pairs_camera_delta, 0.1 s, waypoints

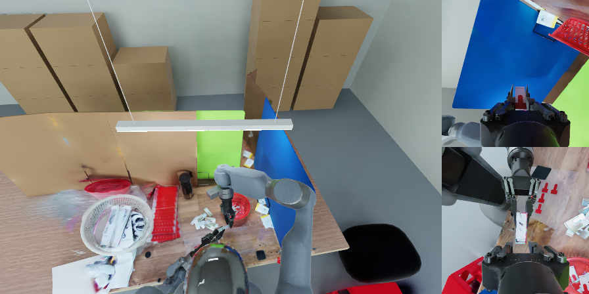R 42 394 1125, 9 91 41, -50 -32 81, 31. L 6 413 1113, 71 -69 16, -47 -29 84, 21. Camera 1296, 0 -68 -73

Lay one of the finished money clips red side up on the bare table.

R: position x=+7 y=-20 z=+34 rotation rx=+3.4 ry=+4.9 rz=+2.8 grip=+1 | L: position x=-1 y=+11 z=+11 rotation rx=-7.0 ry=+3.4 rz=+0.9 grip=-21
